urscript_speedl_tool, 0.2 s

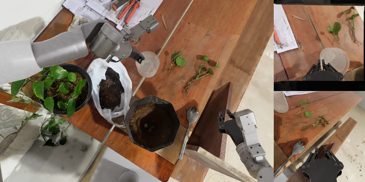R 314 645 110, -6 59 81, 93 -26 26, 20. L 12 638 340, 39 87 30, 63 -1 -77, 5. Camera 751, 0 96 29, 100 0 0

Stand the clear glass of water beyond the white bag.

speedl(in_tool([-0.021, -0.084, 0.000, 0.76, 0.11, -1.10]), a=5) # right
rq_move(188) # right
speedl(in_tool([0.006, -0.167, -0.002, 0.00, 0.00, 0.00]), a=5) # left
rq_move(255) # left
